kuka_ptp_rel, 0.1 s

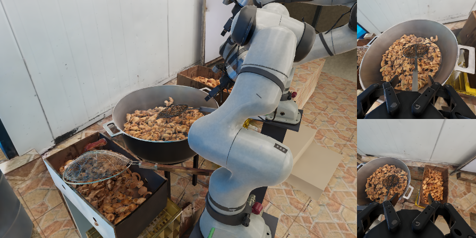R joints -3 -63 -7 -160 -3 126 -9, 350 -453 1095, 48 -1 -88, 2 -100 2, 88. L joints -95 35 24 -102 32 129 -92, 308 -189 819, 60 16 -78, -2 -98 -22, 88. Camera -87 839 1424, 41 -72 -56, -87 -50 0

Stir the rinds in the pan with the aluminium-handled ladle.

L: PTP_REL {A1 0.36, A2 1.37, A3 0.13, A4 -0.20, A5 0.02, A6 1.48, A7 -0.54}
L: GRIP(56.3)
